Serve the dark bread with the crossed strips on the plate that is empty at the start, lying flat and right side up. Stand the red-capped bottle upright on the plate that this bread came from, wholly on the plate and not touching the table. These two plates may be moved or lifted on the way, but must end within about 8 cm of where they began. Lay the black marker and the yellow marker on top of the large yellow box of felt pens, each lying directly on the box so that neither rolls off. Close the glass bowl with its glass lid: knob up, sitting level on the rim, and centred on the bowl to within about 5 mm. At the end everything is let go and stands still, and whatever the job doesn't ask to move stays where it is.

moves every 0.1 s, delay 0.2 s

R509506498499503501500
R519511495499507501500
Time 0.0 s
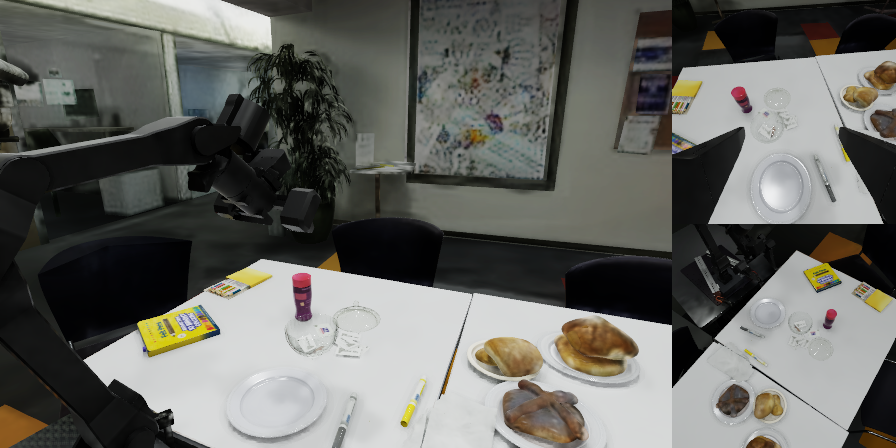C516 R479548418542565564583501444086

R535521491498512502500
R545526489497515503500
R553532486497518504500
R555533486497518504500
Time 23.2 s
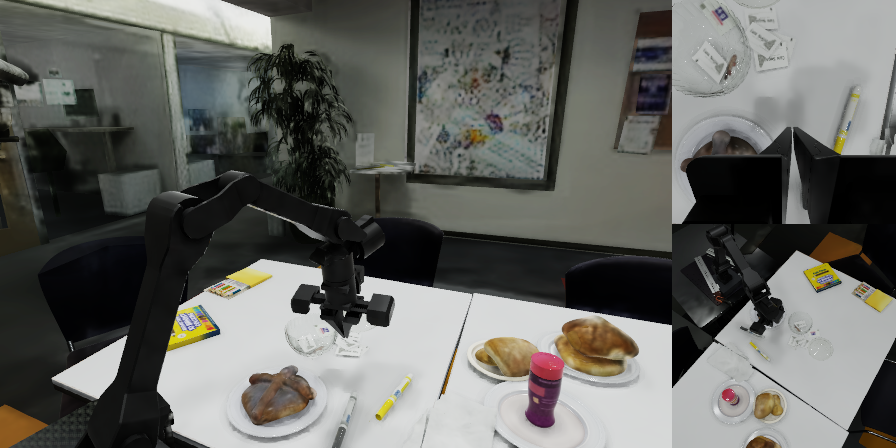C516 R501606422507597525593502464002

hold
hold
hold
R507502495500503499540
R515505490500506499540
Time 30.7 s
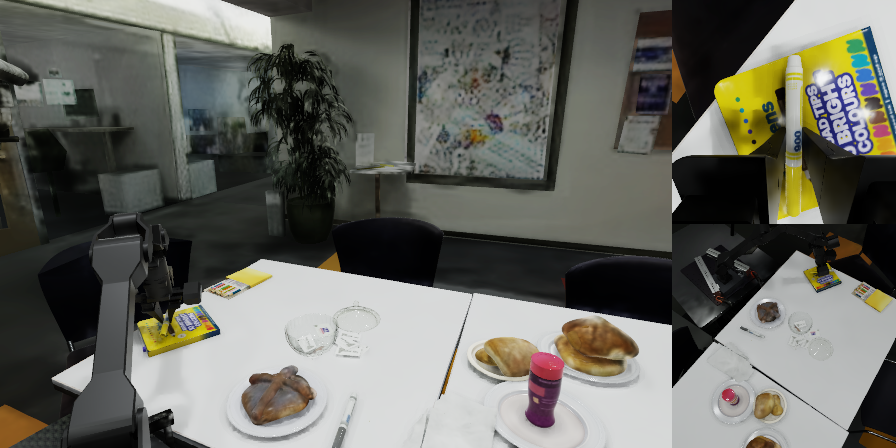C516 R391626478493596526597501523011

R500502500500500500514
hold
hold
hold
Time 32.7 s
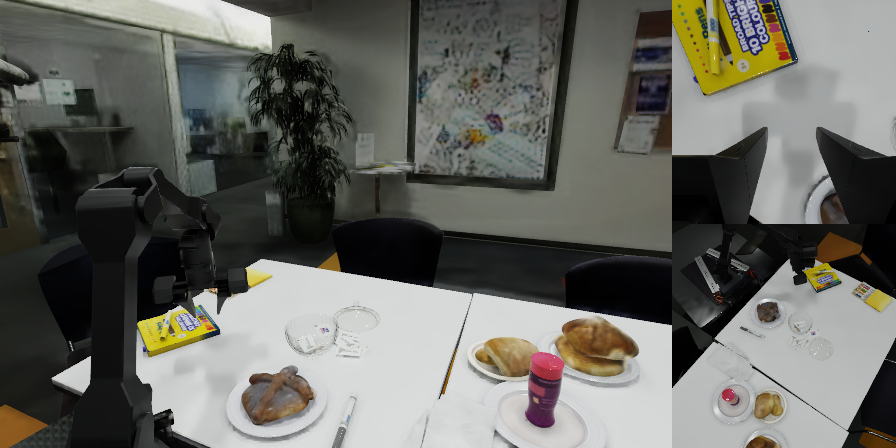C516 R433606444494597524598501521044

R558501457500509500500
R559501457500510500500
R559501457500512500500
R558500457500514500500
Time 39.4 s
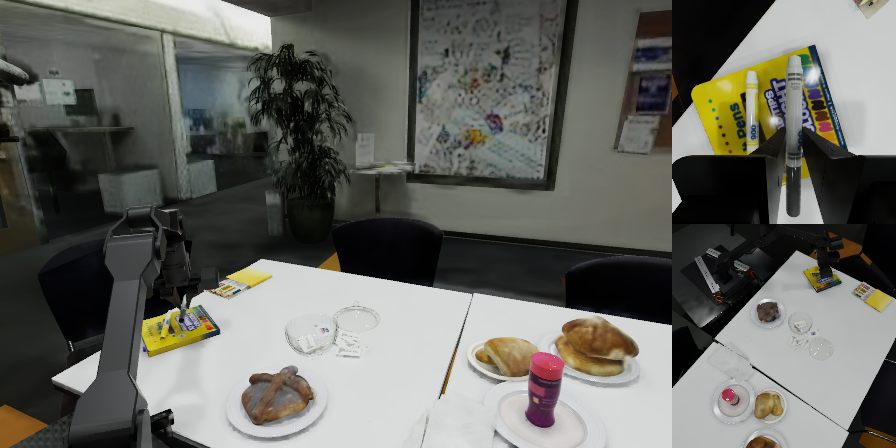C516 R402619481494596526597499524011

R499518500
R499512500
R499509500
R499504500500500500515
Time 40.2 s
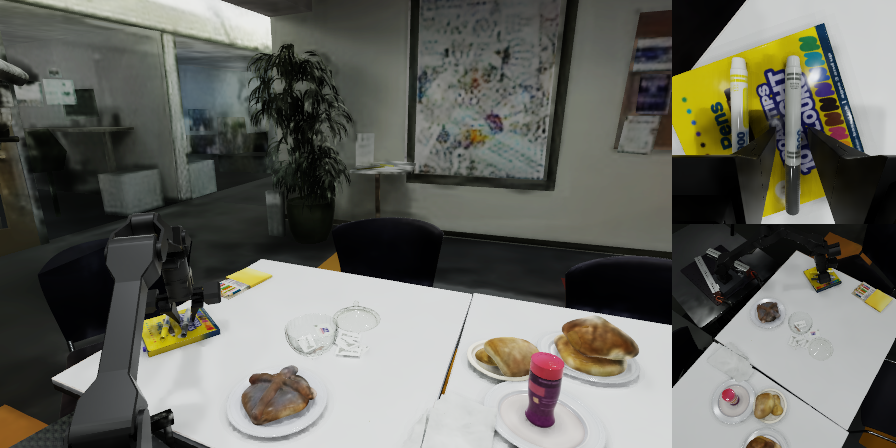C516 R402627481494596527597500523027

hold
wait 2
R501488500
R502475499
R522468495504505501540
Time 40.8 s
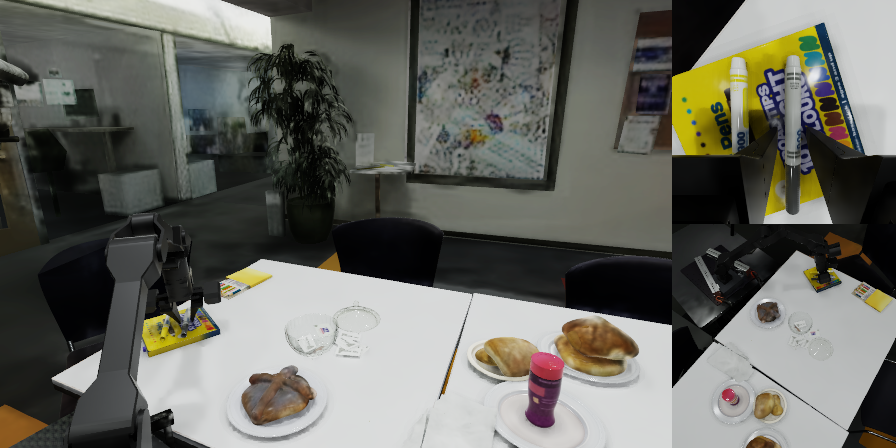C516 R402626480494596526597500523026

R543467491507509502540
R561477488509513502540
R568486487509515501525
R571492485509517501511
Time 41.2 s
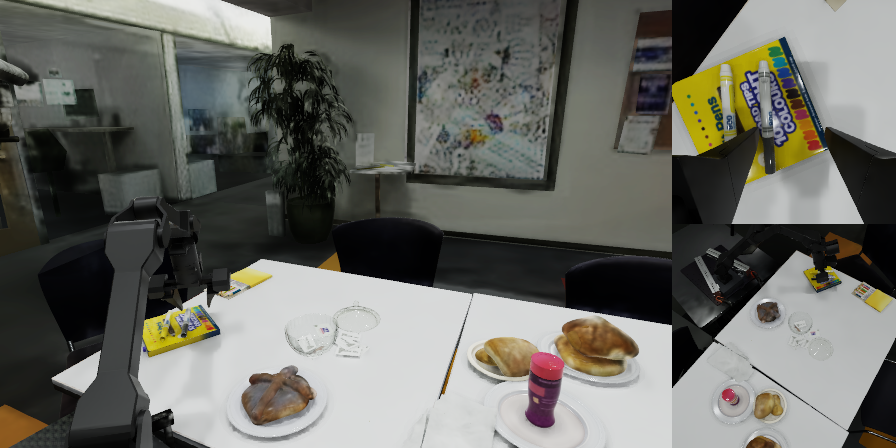C516 R417614477496594534599500513075

R572492485510517500500
R572490485510517500500
R572489485510517499500
R573490485510518498500
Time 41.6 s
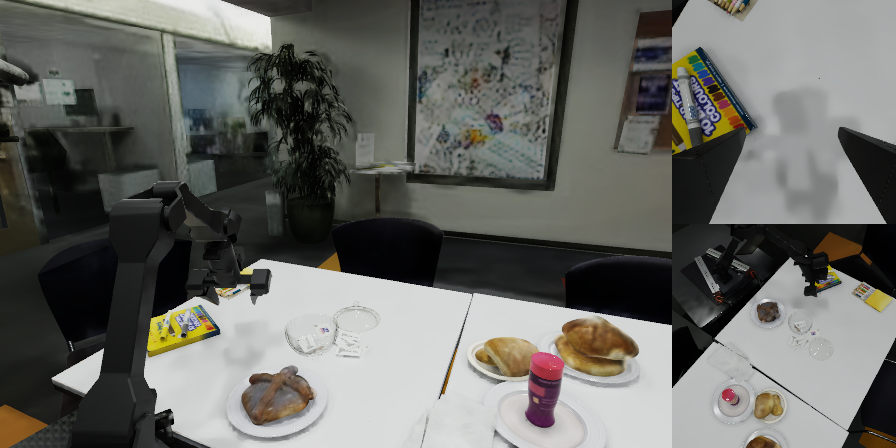C516 R445611470505589546599500489085

R572490485510518498500
R568490486509516498500
R564491486508515498500
R548493490506511498500
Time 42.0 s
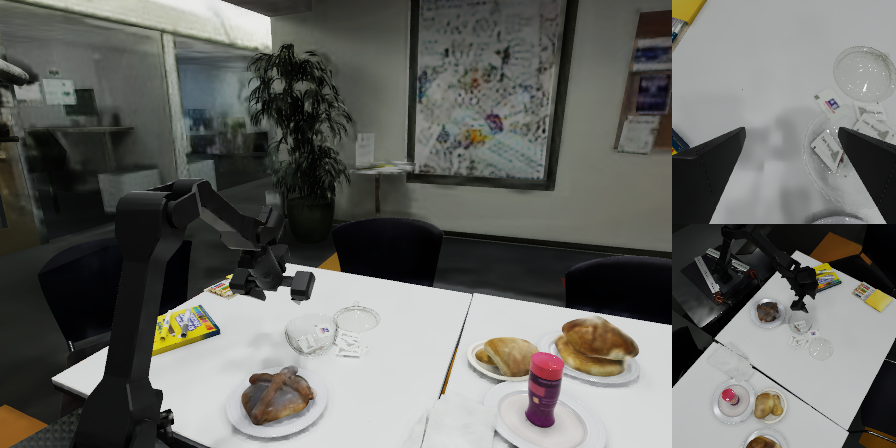C516 R473607463520581554594500465085

R533495493505508498500
R513496497503503499500
R504498499
hold
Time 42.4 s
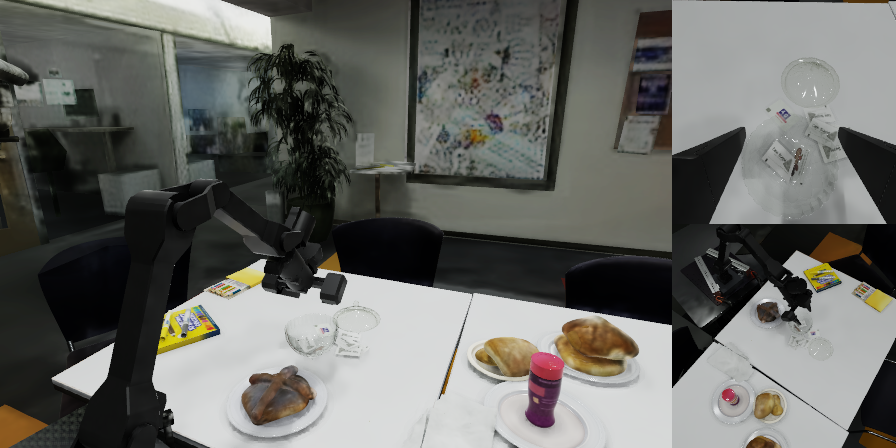C516 R487605460529577557589500455085

hold
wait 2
R509503509500501500460
R518507519500502500460
R528513529500503500466
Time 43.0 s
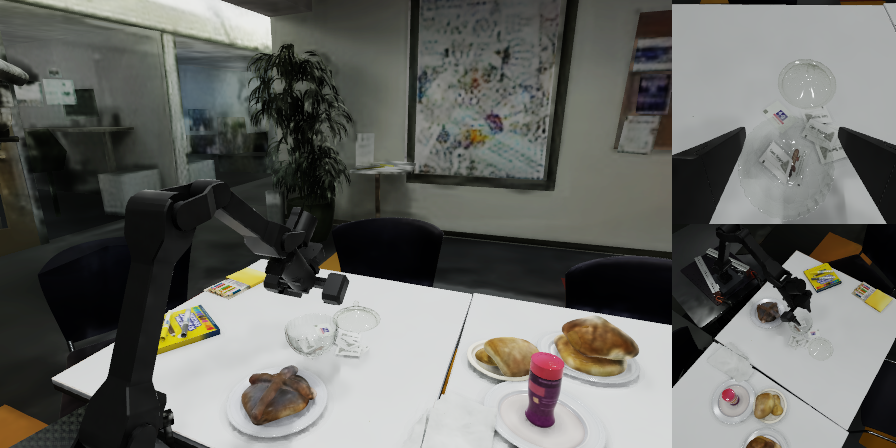C516 R488605461529577557589500455072

R534515535500503500488
R538517536500503500508
R537516536500503500500
R527514528
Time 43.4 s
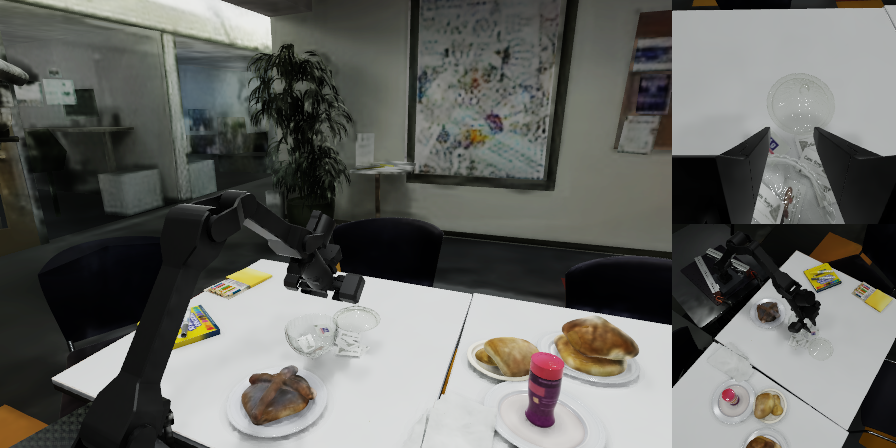C516 R501611473531577556587500451040

R518513520
R511512514500501500500
R508511511
R505511508
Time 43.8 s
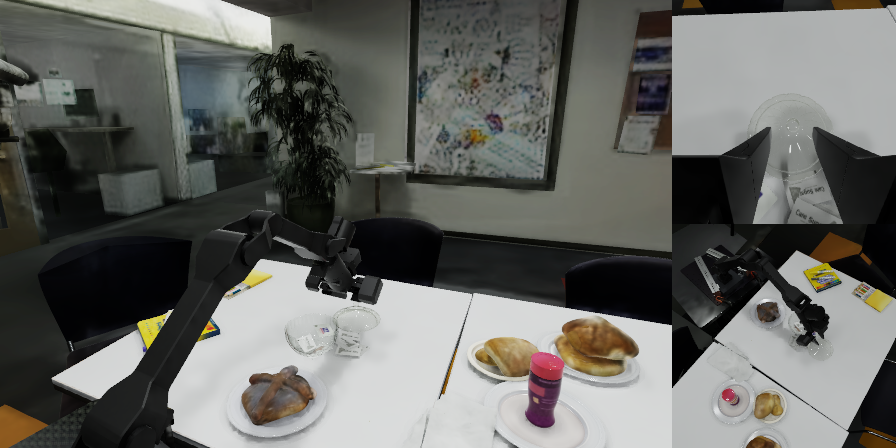C516 R510617482532577555586500449038

R504511507
R503507504500500500468
R502503501500500500468
R500500501500500500482
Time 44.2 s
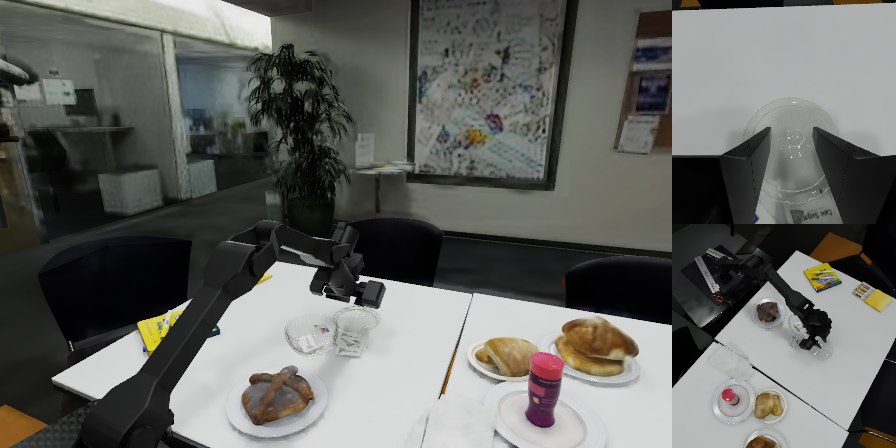C516 R511622485532577555586500449024

R500502499500500500494
R500500500500500500494
R500501500500500500494
hold
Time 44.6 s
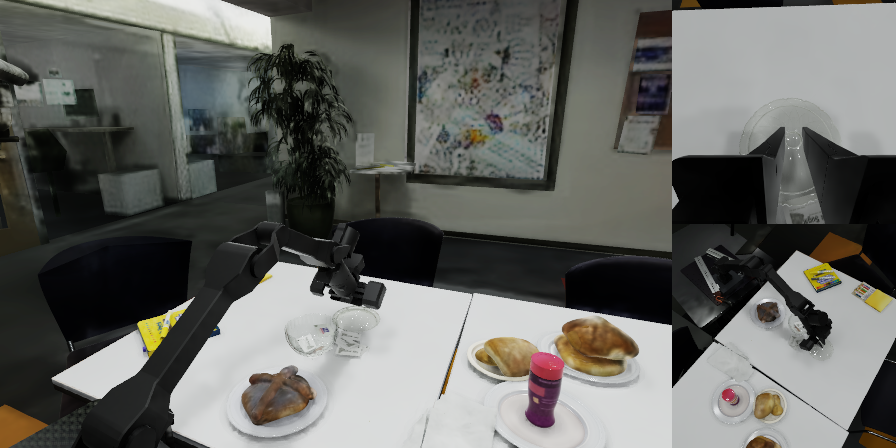C516 R511621485532577555586500449013

hold
hold
hold
R500488499
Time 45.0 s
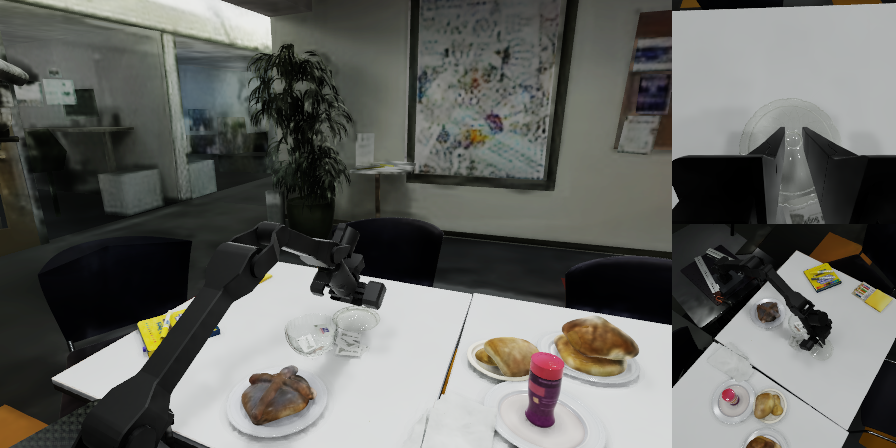C516 R511621485532577555586500449013

R499476498
R498458496
R497444496
R484449483501499500490
R473458470501498500490
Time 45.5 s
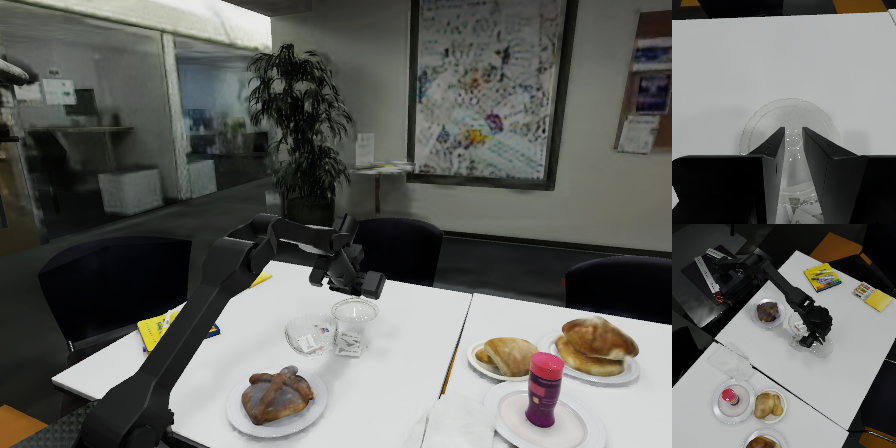C516 R510608483532578554586500449013

R460473457500496500490
R455481450500496500490
R456497453500496500490
R461511459500496500490
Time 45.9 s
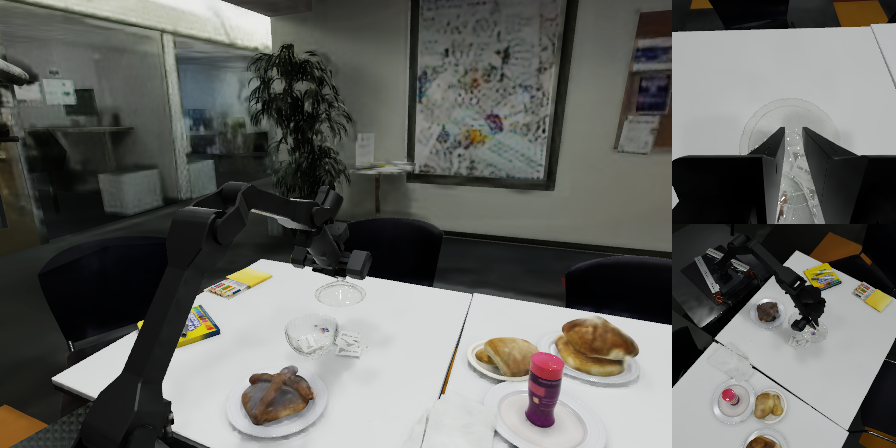C516 R496596468530578555588500452013

R474519473
R485521484
R495510495
hold
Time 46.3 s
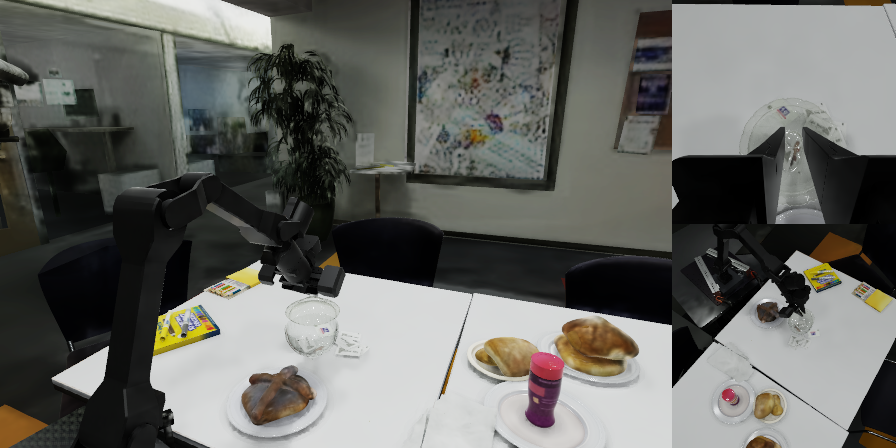C516 R484602456527578556590500456013

R500496501
R500497501
R500497501
hold
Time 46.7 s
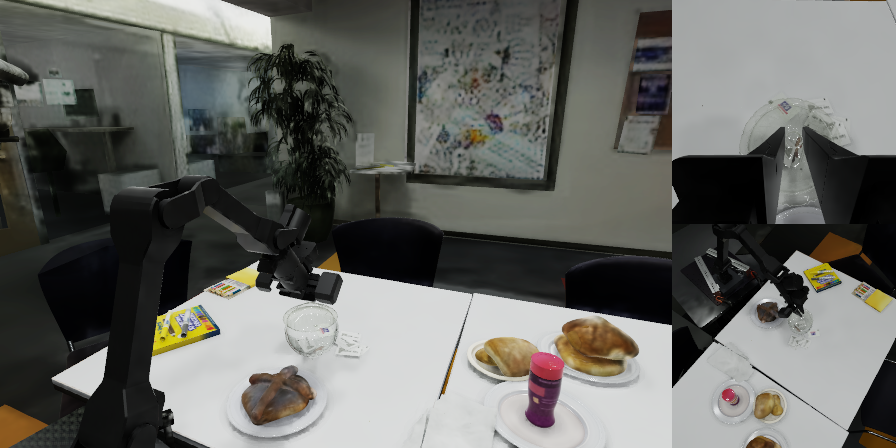C516 R483603456527578556590500456013

hold
R501507501
R500516501
R500517500
R499512500
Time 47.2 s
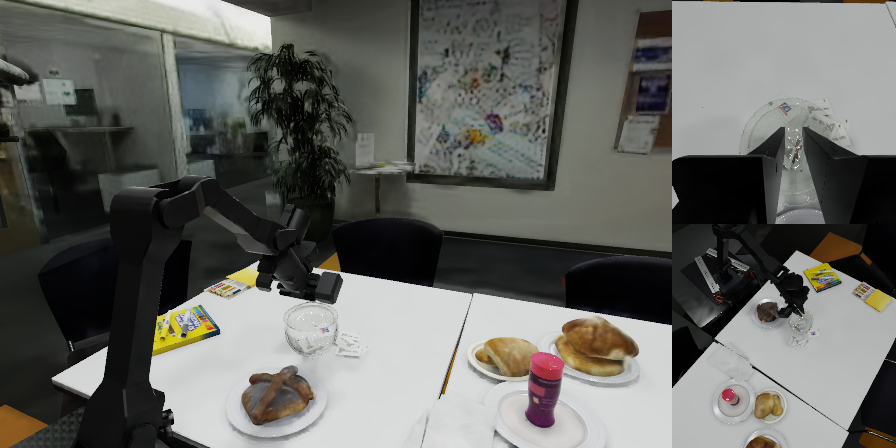C516 R484605456528577557590500456013

R500507500
R500506500
R499505499500500500523
R499503499500500500523
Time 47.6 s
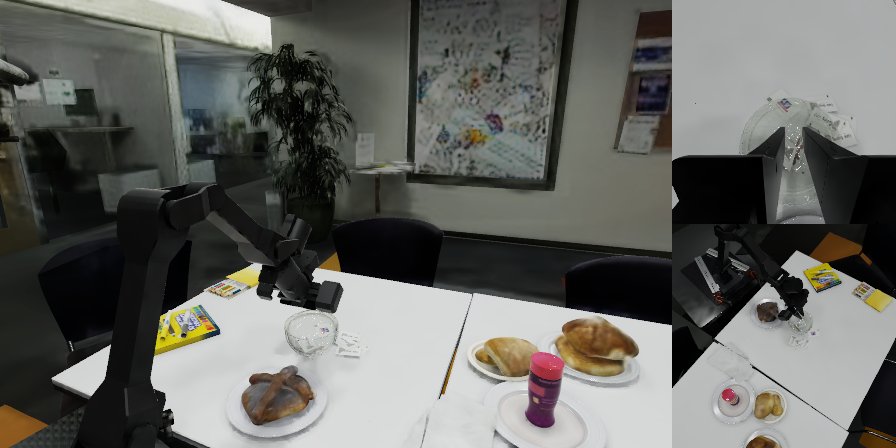C516 R484608456528577557590500456013

R499501500500500500520
hold
hold
hold
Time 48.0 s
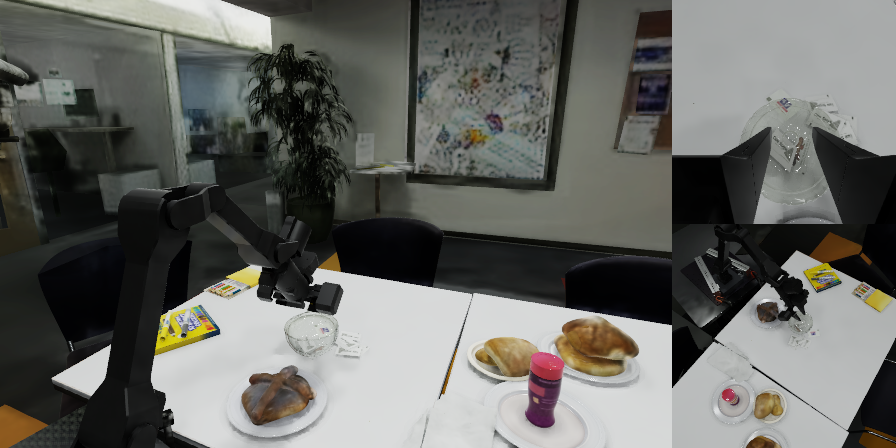C516 R484609456528577557590500456036

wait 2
R498489495
R495478490
R493462485500500500540
R492451482500500500540
R494457485500500500537
R496469490500500500515
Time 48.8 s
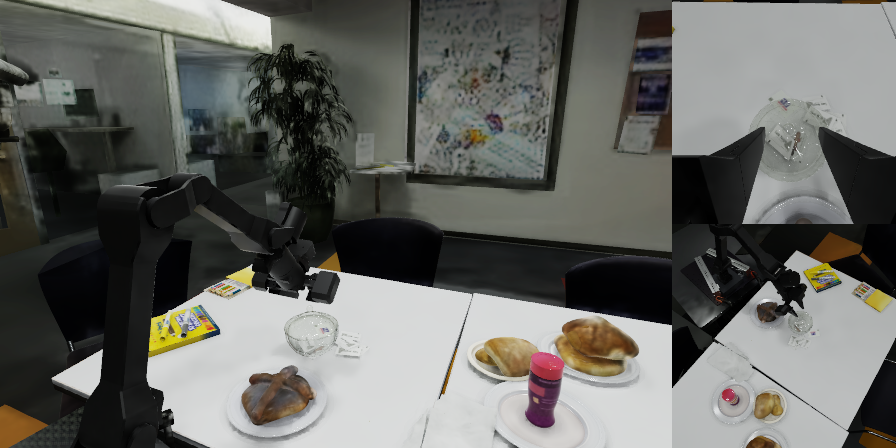C516 R481595451528577557590500456071

R498485496
R500495499
R501500500
hold
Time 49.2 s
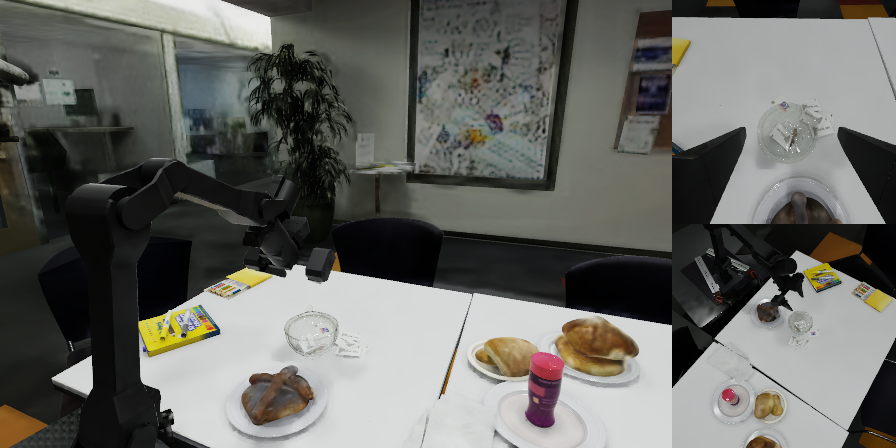C516 R480587449528577557590500456084

hold
hold
hold
hold
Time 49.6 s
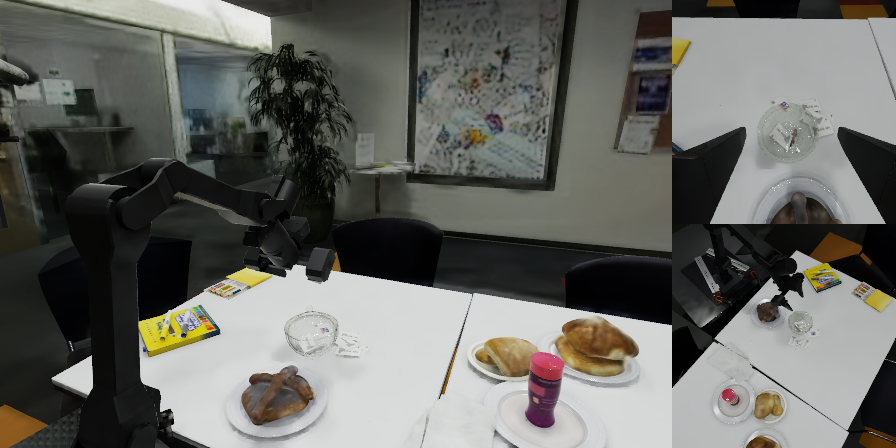C516 R480587449528577557590500456084

hold
hold
hold
hold
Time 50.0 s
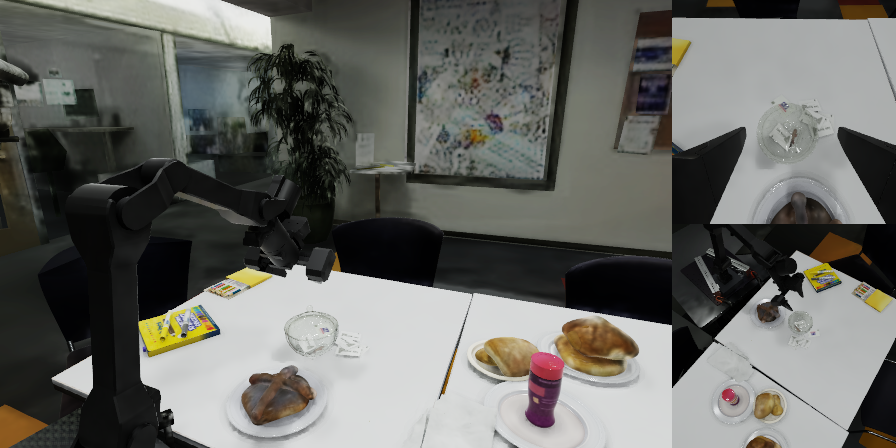C516 R480587449528577557590500456084

hold
hold
hold
hold
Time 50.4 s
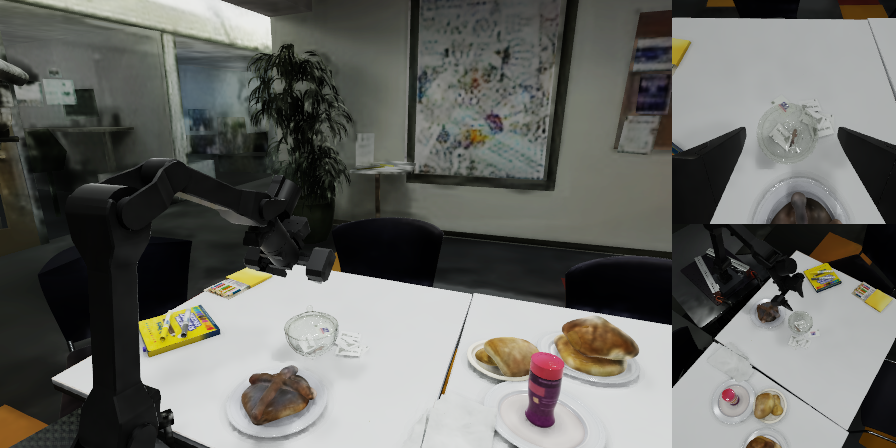C516 R480587449528577557590500456084

done
